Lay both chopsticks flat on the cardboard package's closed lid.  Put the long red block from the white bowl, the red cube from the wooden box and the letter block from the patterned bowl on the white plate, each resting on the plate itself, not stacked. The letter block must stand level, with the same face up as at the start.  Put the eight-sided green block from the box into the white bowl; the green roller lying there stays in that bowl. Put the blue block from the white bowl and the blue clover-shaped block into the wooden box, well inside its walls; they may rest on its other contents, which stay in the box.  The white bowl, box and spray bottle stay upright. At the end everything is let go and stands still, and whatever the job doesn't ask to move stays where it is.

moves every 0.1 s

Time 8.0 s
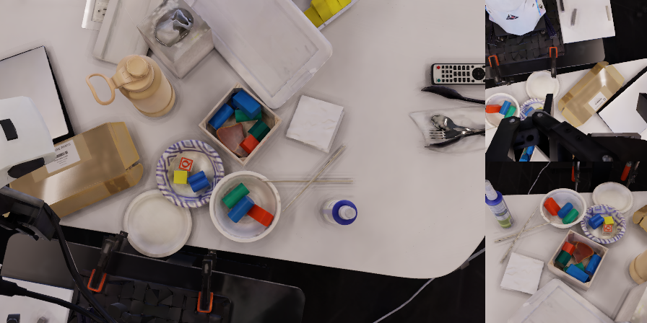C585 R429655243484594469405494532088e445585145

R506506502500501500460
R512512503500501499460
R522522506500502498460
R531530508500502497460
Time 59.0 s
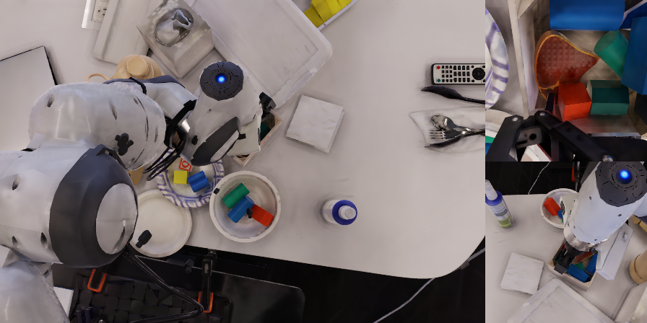C585 R506787288515598488562500578085e448631249

R500499499499500500460
R500499499499500500460
R500499499499500500460
R500499499499500500460
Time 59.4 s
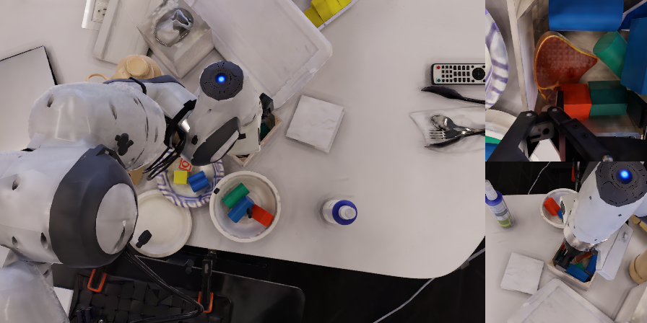C585 R506787289515598488562499578067e448631249

R500499498499500501460
R500499498499500501460
R500499498499500501460
hold
hold
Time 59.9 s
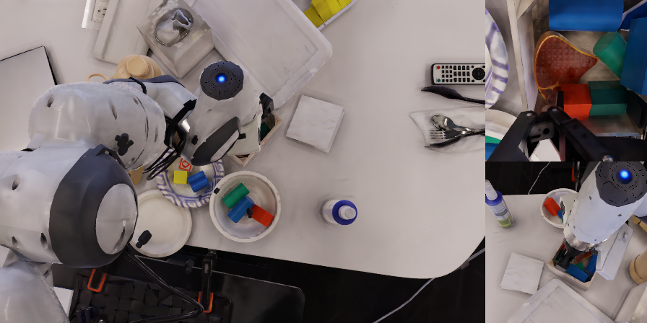C585 R506787289515598488562500578067e448631249

hold
hold
R497491497
R494482495
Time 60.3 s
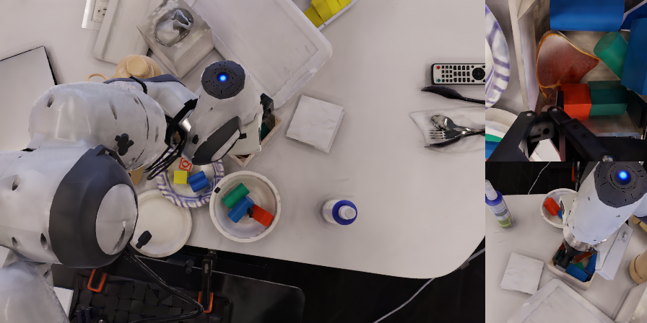C585 R506787288515598488563501578067e448631249

R491468497500501500490
R488455498501502499490
R477442496501506499490
R467435492501510499490
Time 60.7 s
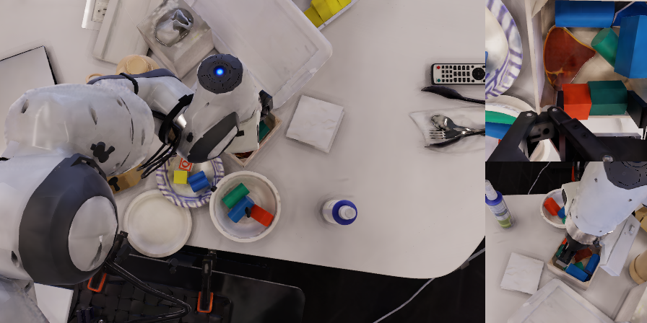C585 R504776288514598487564501577067e443624244

R457446484501513499490
R452459477501513499490
R452473471500512499490
R456484466500512499490
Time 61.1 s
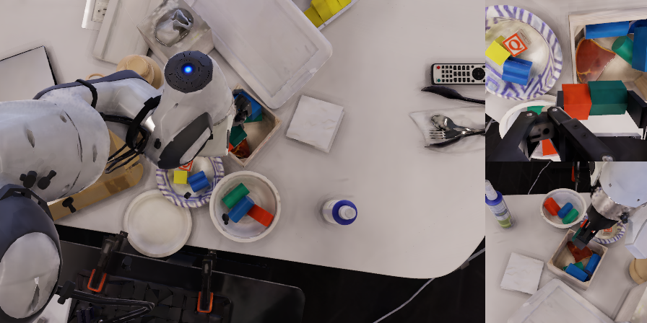C585 R493765284512598486571501570067e435613237

R459489466500511498490
R461492466501512498490
R470492476502510498490
R470493477504510498490
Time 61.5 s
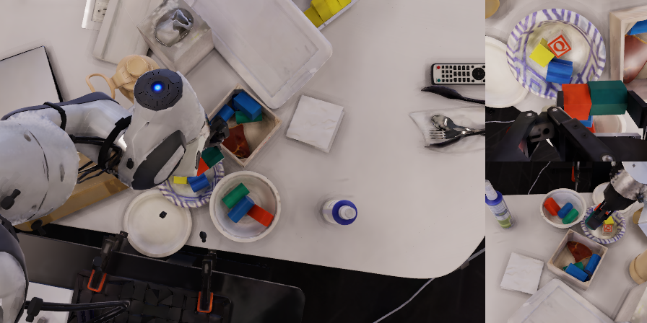C585 R480764272510598481578504563067e429608231

R470493476505510498490
R468493473505511498490
R473493478505509498490
R471493477505509497490
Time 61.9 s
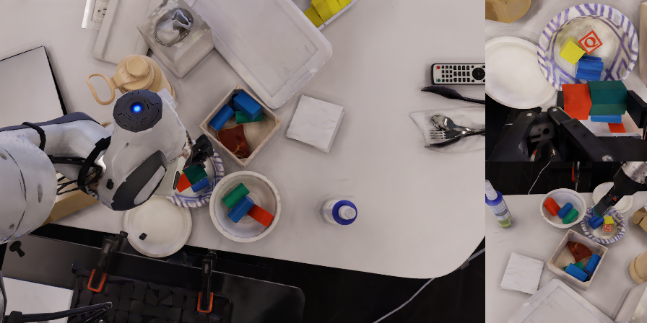C585 R472764264509598480582504557067e426605226

R470494476505510497490
R467495472505511497490
R473495478505510498490
R473500477505510498490
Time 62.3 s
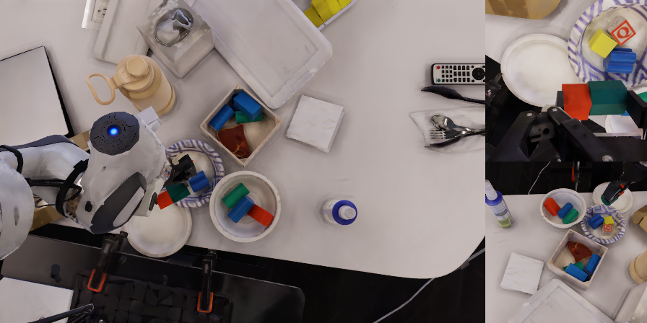C585 R463764254508597479586504550067e423602222

R473504476505510498490
R472508473505511498490
R479507479504509497490
R484516484504509497490
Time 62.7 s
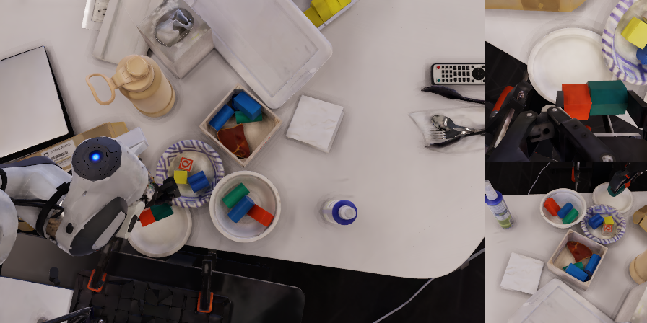C585 R455767245506598479590504544067e422602221

R489523490505510497490
R492530492504510497490
R500527494503507496490
R505528499502505496490
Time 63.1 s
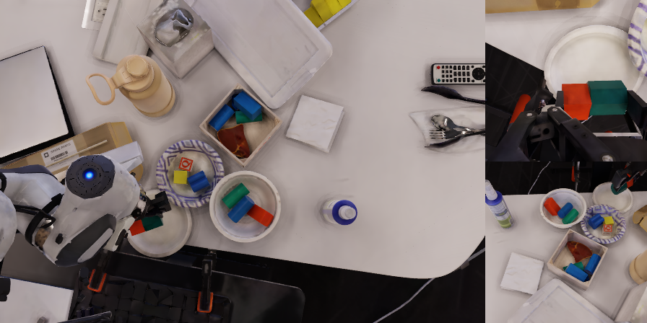C585 R450772241504598480593504536067e423604224

R506527504503503496490
R506526507503502496490
R507524507503502496490
R508521507503501496490
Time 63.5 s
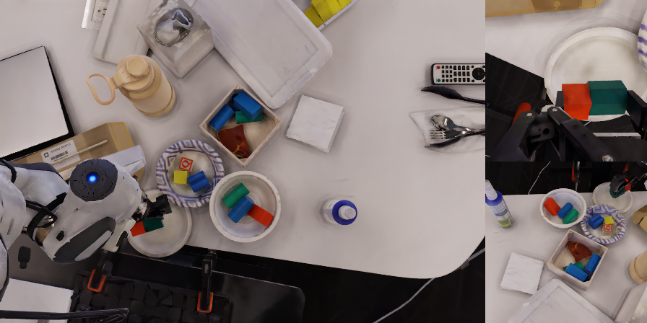C585 R449779240504598480594504534067e424610231

R508518506503501497490
R508517506502500497490
R508514506502500497490e502517514
R508514507502500496490
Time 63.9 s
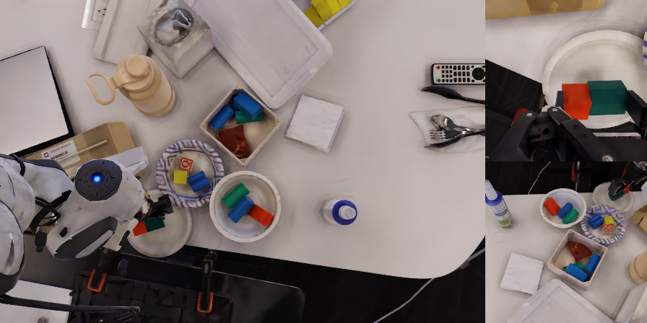C585 R449782240503598479594504533067e425614234

R507514506503500496490
R506511506503500496490
R507509505502500496490
R508506505502500496490
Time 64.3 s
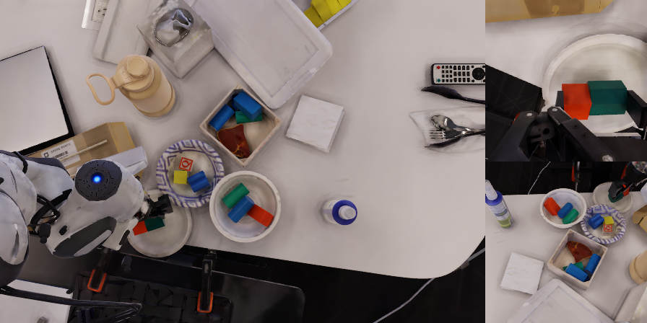C585 R449785240503598480594504534067e425616236

R508505505502500496490
R508504505502500496490
R508504505502500496490
R507503504502500497490
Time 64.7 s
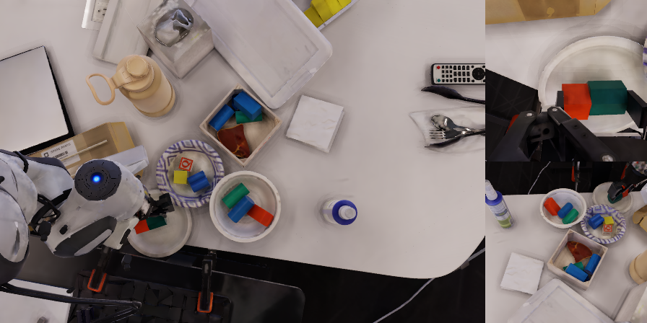C585 R450785241505598480594502534067e425616236

R505503502
R502502501
hold
hold
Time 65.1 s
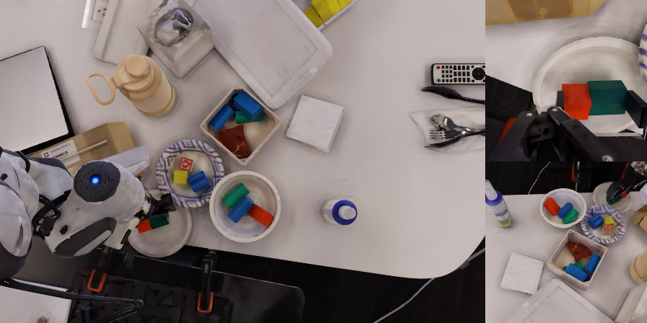C585 R451786241507598481594500534067e425618237

hold
hold
hold
hold
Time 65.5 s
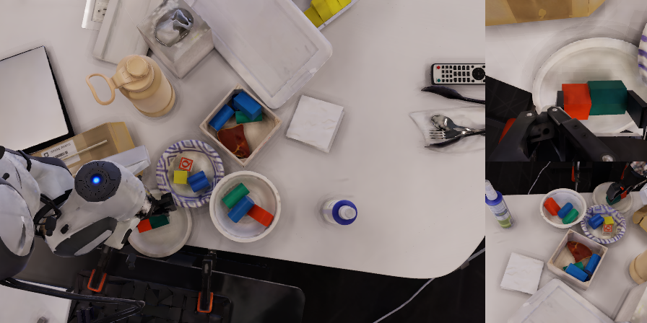C585 R451786241507598482594500534067e425618237

hold
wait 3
R500498500500500500514
R500498500500500500509
R500498500500500500509
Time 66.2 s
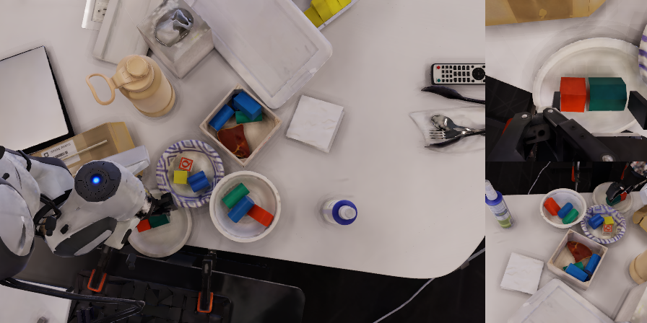C585 R451786241507598482594500534075e425618237

hold
hold
hold
hold
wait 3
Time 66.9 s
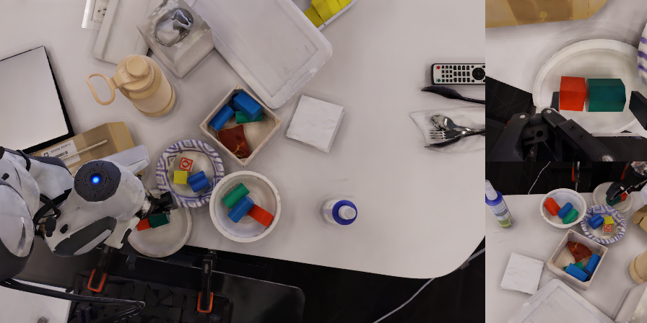C585 R451786242506598482594500534076e425618237

hold
R500492496
R499484495
R503472499502497501500
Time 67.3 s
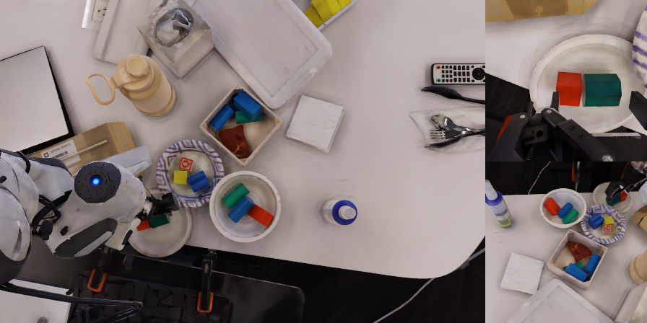C585 R452785241507598482594499534076e425617236

R505462503503494502500
R516462507504490504500
R526464509505487505500
R532470508506486505500
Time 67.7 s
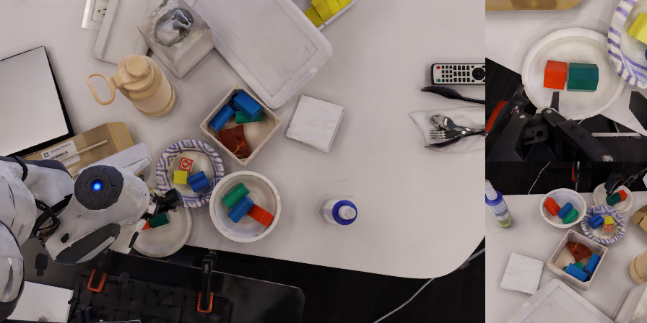C585 R457774243507599487591499542076e430607230

R541480509506486505500
R546489510507486505500
R548495511507486506500
R537499509505489505500
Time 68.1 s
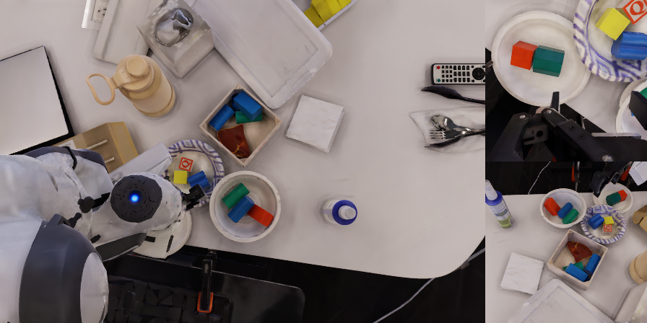C585 R470770245504600494584500555076e449603229

R537500508505489505500e570503495
R537501508506487504500
R539502508507485505500
R531503506505489504500
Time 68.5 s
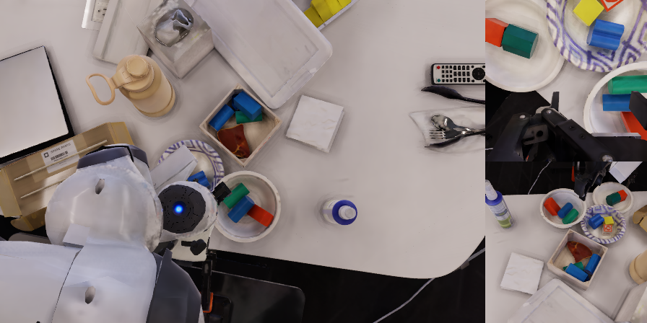C585 R482769246500600499577500564076e468603226

R534504501505489505500
R535504500505487505500
R537504501506485506500
R529504501505489505500
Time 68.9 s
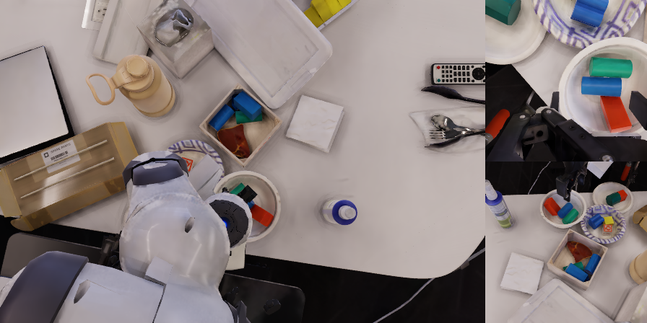C585 R494769244497600503569500573076e481603220

R528504501505490506500
R524505503504490506500e521504487
R522505505504489507500e517503490
R521505505504490506500
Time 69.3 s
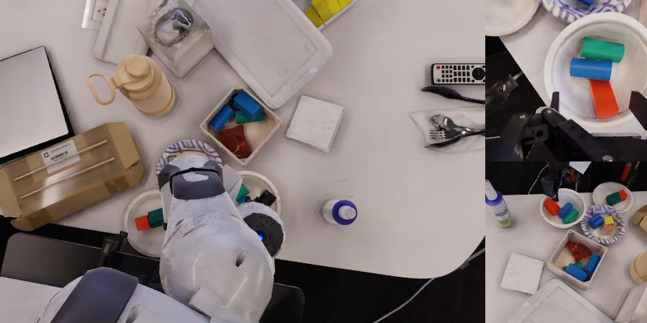C585 R503770243493600505561500579076e488603215

R518504505504493506500
R515505504503494505500
R513505504502495505500
R511506504502495504500
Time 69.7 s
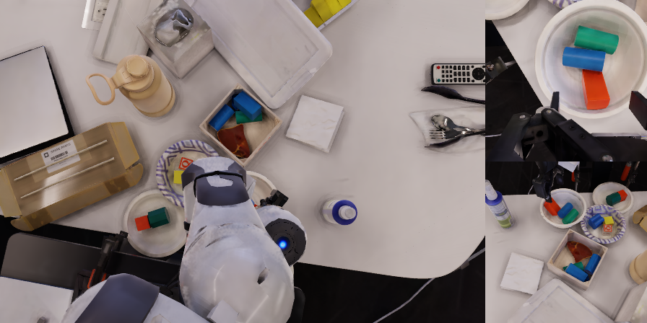C585 R508770242490599507557500582076e490603213

R509506504502495504500
R508507503502496504500
R509508503502496504500
R508508503502497504500
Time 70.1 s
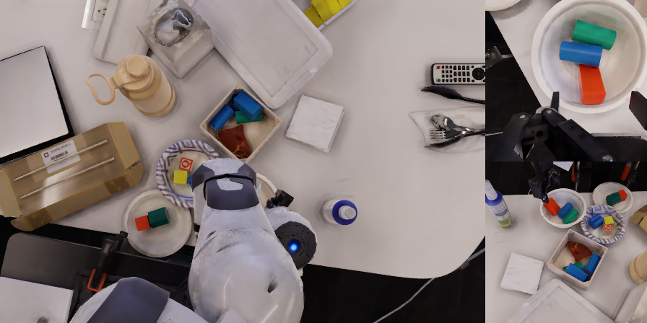C585 R510770242489599508554499584076e491603211

R506508503501497504500
R503508504501498503500
R501508504501498503500
R500508504500499503500
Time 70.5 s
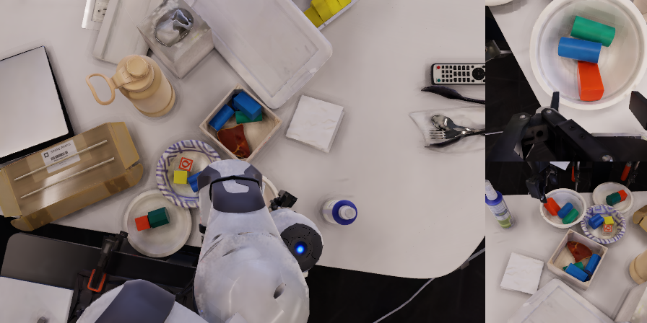C585 R511770242488599508553499585076e492603211

R500508504500499503500e506507504
R500508504
R501507503
R500505502
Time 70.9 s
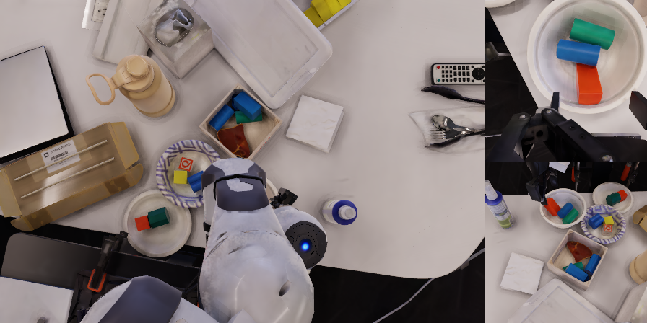C585 R511771243486599508552500585076e493604211

R500503500
hold
hold
R500498500
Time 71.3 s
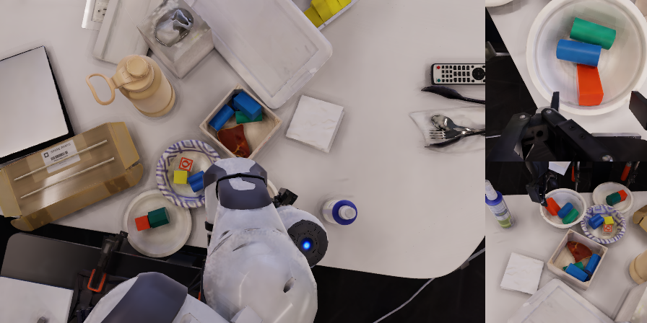C585 R511772243485599508552501585076e494605212

R500498500
R500498500
R499498500
R499498500
R499498500
R499498500
R499501501500500500465
R499503502501500500465
R499508503501500499469
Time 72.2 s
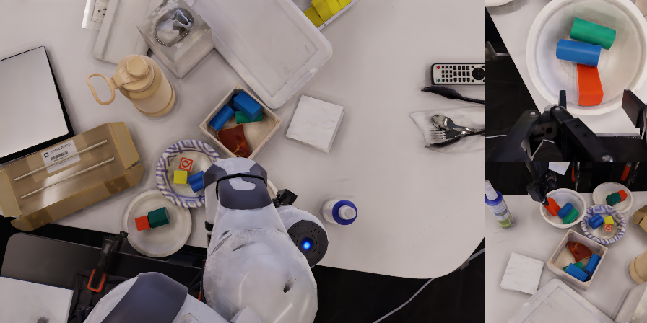C585 R511772243485599508552501585058e494605212

R499512505501500499479
R500516504501500499488
R501519503
R502519502
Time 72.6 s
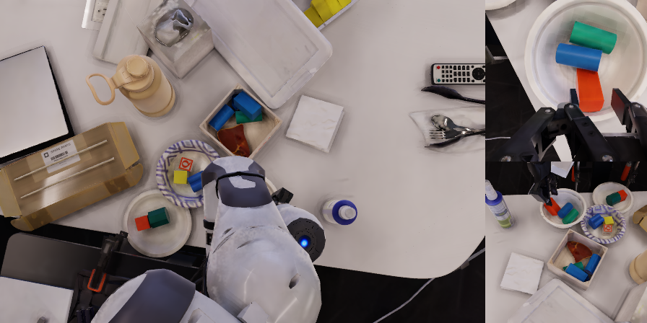C585 R510774244485598508552501585041e495607212

R502519502
R502518503
R502515503
R500514501
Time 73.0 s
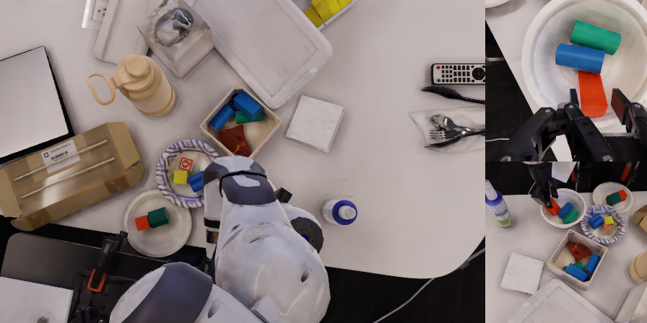C585 R510778244484598508552501585041e498610213

R499513499
R499511499
R501509500
R502506500
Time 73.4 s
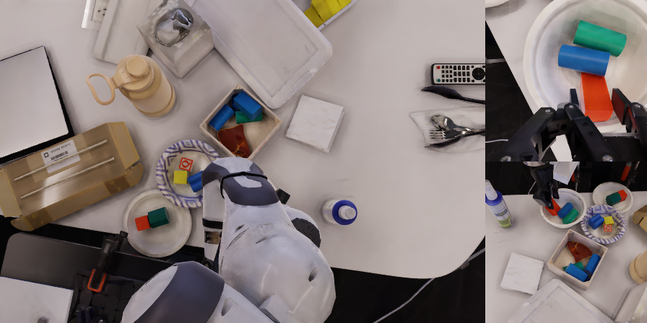C585 R509780244484598508552501585041e500612213

R502505501
R502505502
R502505501
R501505501
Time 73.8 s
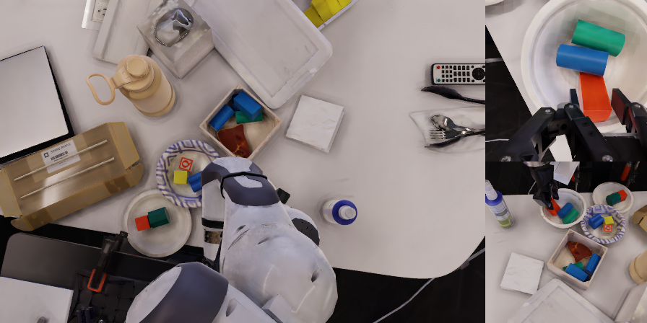C585 R509780244485599509552500586041e501613213

R501504500
R501502500
hold
hold
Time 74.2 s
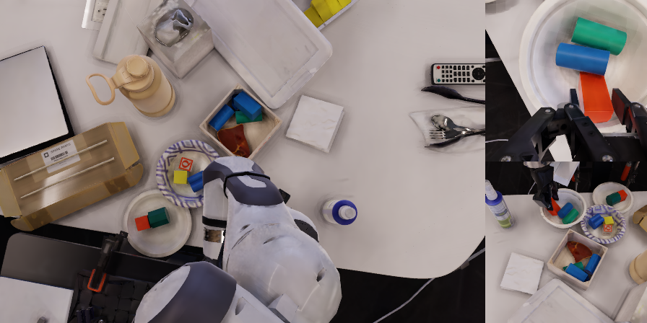C585 R510781244486599509552500585041e502614213

hold
hold
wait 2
R500499500499500500460
R500499500499500500460
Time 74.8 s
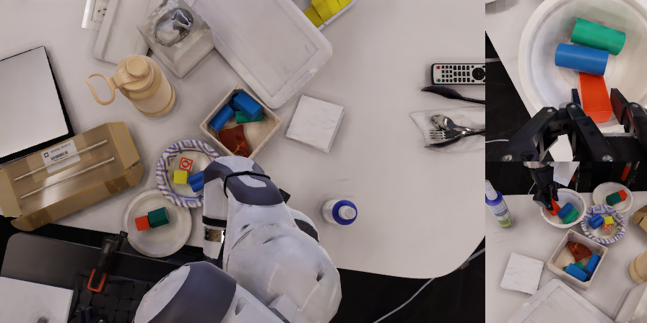C585 R510781244486599509552500585038e502614213

R500499500499500500463
R500499500499500500471
R500499500499500500471
R500499499500500500471
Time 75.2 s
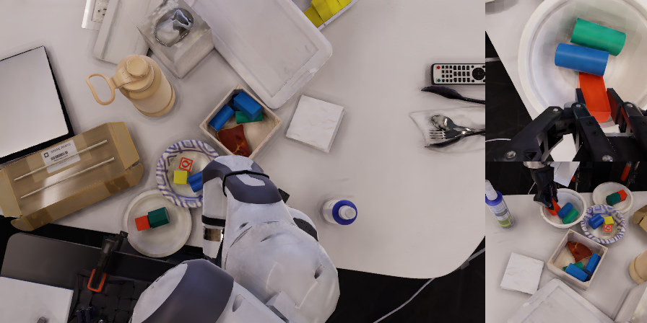C585 R510781244486599509552500586029e502614214

R500499499
R500499499
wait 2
R498491496
R496483493
R495471492499502499490
